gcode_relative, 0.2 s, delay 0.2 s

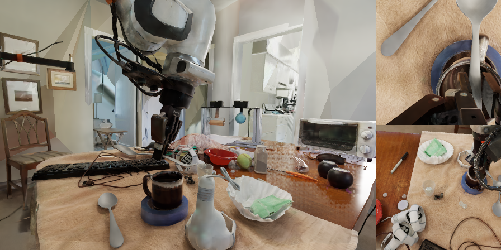R 387 -67 139, -23 13 -96, 83 55 -12, 13. Camera 159 -415 242, 66 74 -9, 75 -66 2

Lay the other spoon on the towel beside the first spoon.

G91 G1 X-22.8 Y1.5 Z-6.5 A-0.5 B0.8 C-5.3 S0.2
